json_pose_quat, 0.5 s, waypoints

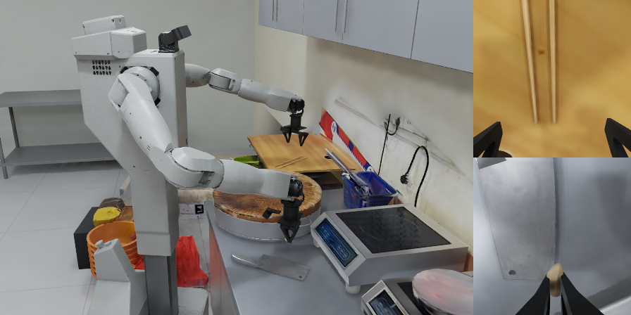R 595 -274 103, 0 0 -100, 32 95 0, 9. L 617 593 201, 0 -3 -100, -76 65 -2, 89. Camera 563 -1684 935, -11 93 -34, 99 12 0
{"right": {"position": [0.595, -0.274, 0.103], "rotation": [0.001, -0.162, -0.987, 0.001], "gripper": 0.009}, "left": {"position": [0.617, 0.593, 0.201], "rotation": [0.009, 0.419, -0.908, 0.014], "gripper": 0.089}}

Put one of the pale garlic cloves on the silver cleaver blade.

{"right": {"position": [0.637, -0.312, 0.069], "rotation": [0.002, -0.172, -0.985, 0.003], "gripper": 0.000}, "left": {"position": [0.617, 0.593, 0.202], "rotation": [0.009, 0.419, -0.908, 0.013], "gripper": 0.090}}
